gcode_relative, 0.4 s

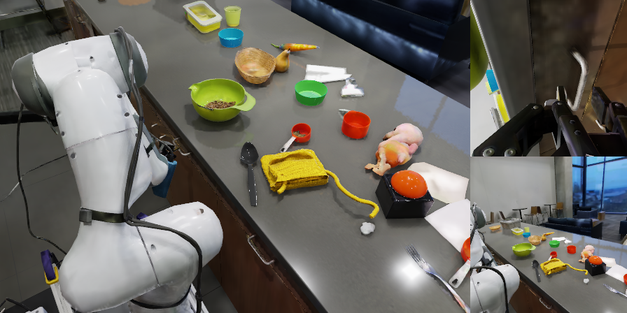R 280 544 -70, 82 44 -37, -41 2 -91, 33. Camera -50 -331 786, 40 60 -69, 83 -56 0

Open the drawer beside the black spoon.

G91 G1 X15.0 Y7.6 Z-6.6 A0.0 B0.0 C0.0 S33.7
